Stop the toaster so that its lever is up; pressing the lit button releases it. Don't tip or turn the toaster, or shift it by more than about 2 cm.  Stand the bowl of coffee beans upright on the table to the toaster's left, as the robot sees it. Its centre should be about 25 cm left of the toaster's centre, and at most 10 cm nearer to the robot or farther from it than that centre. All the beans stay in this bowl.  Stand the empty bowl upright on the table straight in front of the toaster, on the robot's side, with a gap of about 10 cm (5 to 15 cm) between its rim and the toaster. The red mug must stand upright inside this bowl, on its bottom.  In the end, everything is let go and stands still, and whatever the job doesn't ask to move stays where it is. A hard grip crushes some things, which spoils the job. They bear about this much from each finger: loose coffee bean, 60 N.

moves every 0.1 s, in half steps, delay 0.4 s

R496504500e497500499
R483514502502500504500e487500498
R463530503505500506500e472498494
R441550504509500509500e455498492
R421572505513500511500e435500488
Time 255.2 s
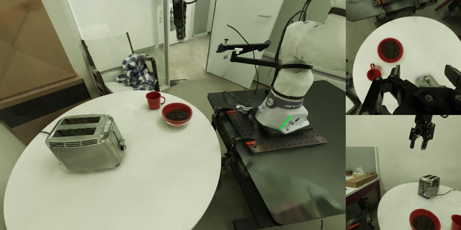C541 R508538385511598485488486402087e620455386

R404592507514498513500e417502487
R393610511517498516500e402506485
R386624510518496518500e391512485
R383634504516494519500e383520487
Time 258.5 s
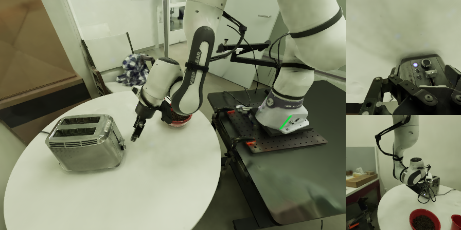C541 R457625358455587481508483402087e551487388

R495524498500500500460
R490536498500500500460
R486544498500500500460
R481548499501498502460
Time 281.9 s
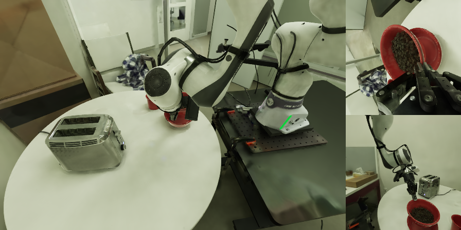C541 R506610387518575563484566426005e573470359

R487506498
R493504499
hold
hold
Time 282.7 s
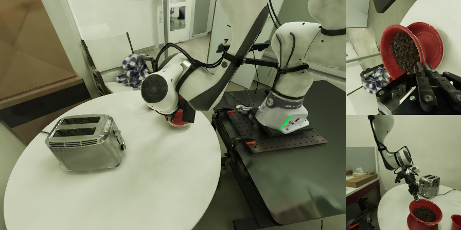C541 R503611387516573566484568429005e571473357

R502496499
R504496498
R502496499
R502498499
R499498476500494500495
R495500451500488500495
R491500426500482500495
R489502409500478500495
R486502404502476499495
R484504405502476499495
R482506408503476501495
R480508409503476501495
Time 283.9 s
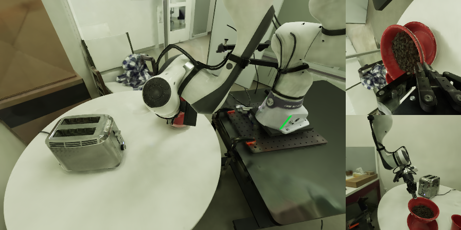C541 R502611381512573567488568428005e572473355

R478512410503476501495
R477516408504478500495
R477518408504476498495
R476520406504476498495
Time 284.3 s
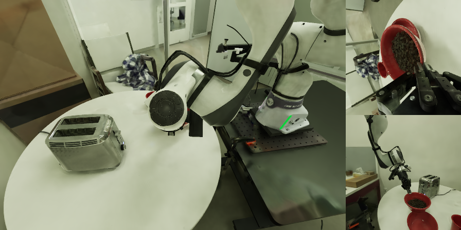C541 R500610366503574568497568426005e574473351

R476522406504474498495
R476522406505474497495
R474522407505472497495
R474522407504472495495
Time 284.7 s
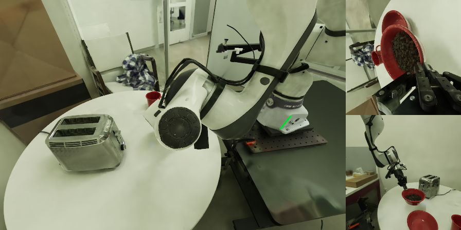C541 R498609352494574567505568427005e576474347

R474524406504470495495
R474524406506470495495
R472526407506468495495
R471528405506466495495
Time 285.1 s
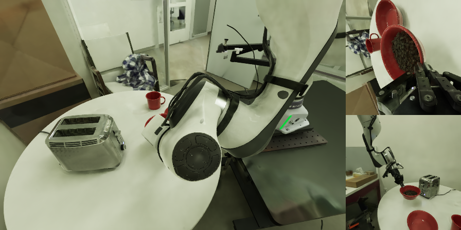C541 R495609338485573567512568428005e576477343

R469530406506464495495
R466532405506462495495
R462534405504462495495
R459538404503460494495
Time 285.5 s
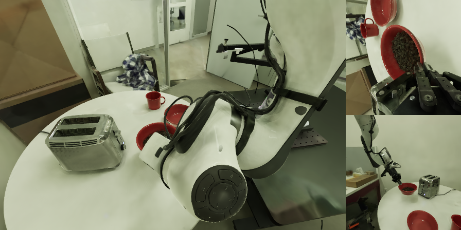C541 R492609324475572564522569431005e576480338

R452542403502464495495
R448546403501468493495
R440550407501472493495
R436552407502472495495
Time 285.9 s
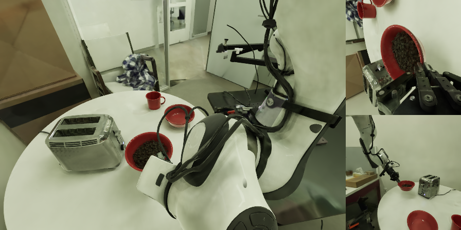C541 R488609311464570561532571437005e576483334

R429556411502470495495
R424560415500468496495
R419564423499466494495
R414566430499466494495
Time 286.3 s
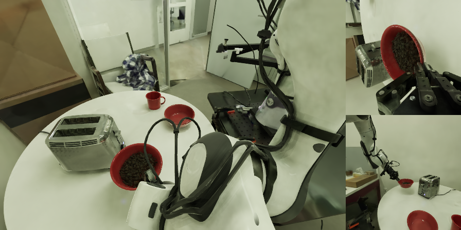C541 R481610299456570557540571443005e575489330

R409568437501466493495
R407568438501464493495
R412576440502464495495
R419582443500466496495
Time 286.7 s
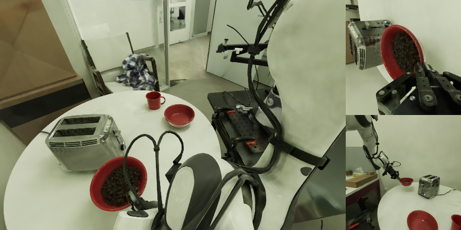C541 R472612289449569551547572449005e572496326

R436592450500474496495
R450598456499480494495
R466592466499486494495
R481586472499488494495
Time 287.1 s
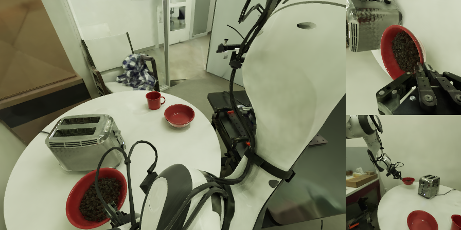C541 R459616282443569545554572456005e567505324

R490574476497490495495
R493564479497490495495
R495554482497490495495
R496548484496492493495
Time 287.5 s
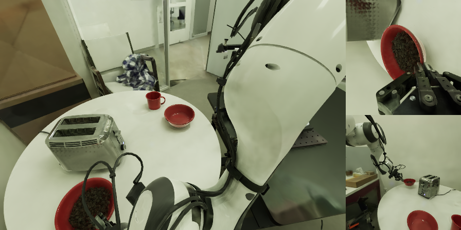C541 R453624279440568542556573460005e563515323

R497544486496492493495
R498542488496492493495
R501542488496492493526
R502542487496492493526
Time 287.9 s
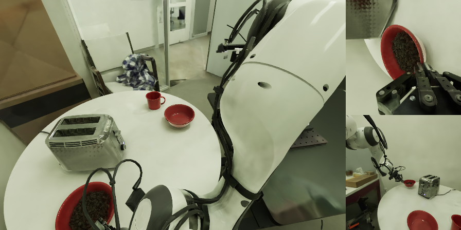C541 R452628278440568542556573461005e562519322

R505536488499494494525
R508524489499496494515
R520500487498498496505
R532480483
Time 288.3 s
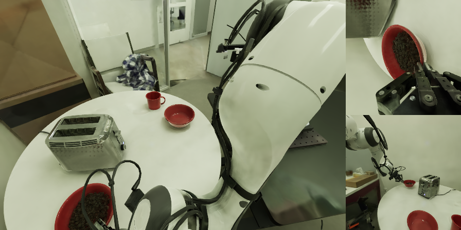C541 R452629277440569541556573461011e562520322

R543460491
R553444502
R563434517
R568430528
